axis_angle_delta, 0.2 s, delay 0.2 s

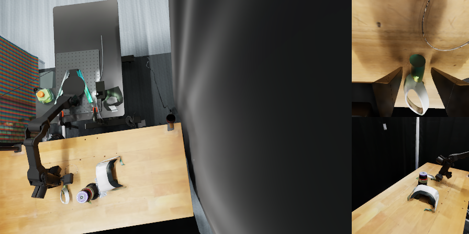R 526 -58 25, 33 5 -94, -12 99 1, 49. Camera 355 656 1259, -16 1 -99, 7 100 0

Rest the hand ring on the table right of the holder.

position: -3.4 -3.8 6.0; rotation: -0.02 0.15 -0.99 4.6; gripper: 4.6
